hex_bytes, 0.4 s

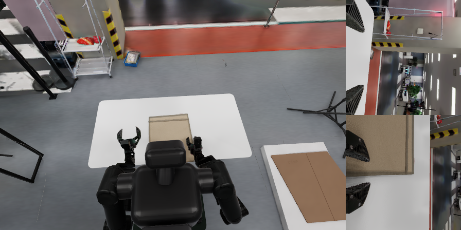R 149 1255 590, -10 50 86, 99 0 11, 43. L -302 1109 611, -16 3 99, 99 -5 16, 93. Camera 1284, 0 84 53, 100 0 0

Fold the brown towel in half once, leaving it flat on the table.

7E680C8117FC8057F78C0800800800800800800000
